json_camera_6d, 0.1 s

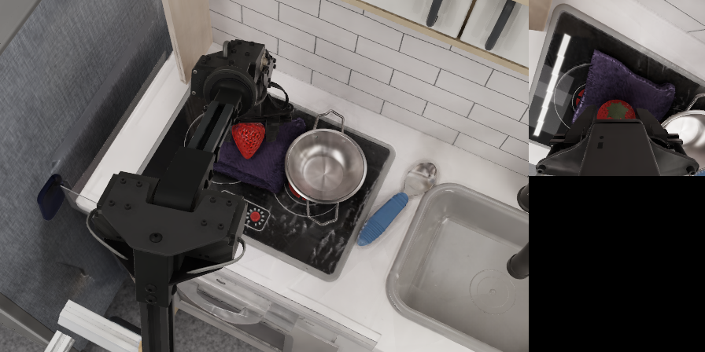R -19 -57 901, 1 39 92, 100 -1 0, 45. Camera 849, 0 -39 -92
{"arm": {"position": [-0.019, -0.057, 0.901], "rotation": [-0.009, -0.923, 0.385, 1.000, -0.011, -0.004], "gripper": 0.045}}

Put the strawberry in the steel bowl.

{"arm": {"position": [-0.019, -0.056, 0.901], "rotation": [-0.007, -0.923, 0.385, 1.000, -0.009, -0.003], "gripper": 0.031}}
